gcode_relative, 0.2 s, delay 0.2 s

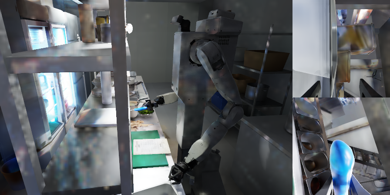R 379 -121 259, 81 59 -8, 26 -24 93, 20. L 265 482 74, 76 65 2, -1 -1 100, 48. Camera 472 1241 856, -9 -94 -34, -100 10 0

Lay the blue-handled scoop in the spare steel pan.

T1 G91 G1 X-1.7 Y24.9 Z-8.8 A-0.9 B-1.8 C1.5 S0.0
T2 G91 G1 X-11.5 Y-8.1 Z2.6 A0.1 B-0.4 C-0.3 S42.7
